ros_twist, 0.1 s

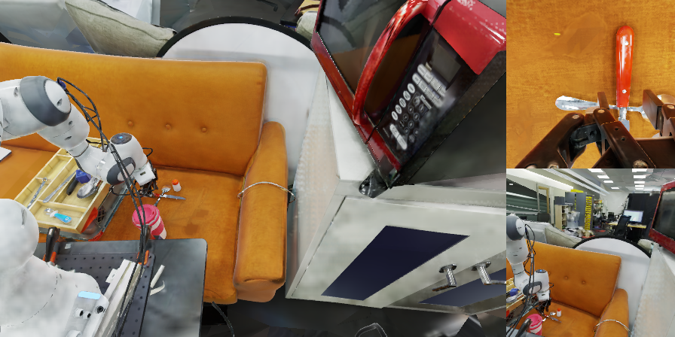R 518 8 89, 0 -3 -100, 98 -18 0, 39. Camera -125 -418 1092, 61 -2 -80, -3 -100 0

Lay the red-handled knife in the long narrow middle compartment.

twist: {linear: {x: -0.004, y: 0.004, z: 0.001}, angular: {x: 0.03, y: 0.03, z: -0.02}}
gripper: {position: 0.038}
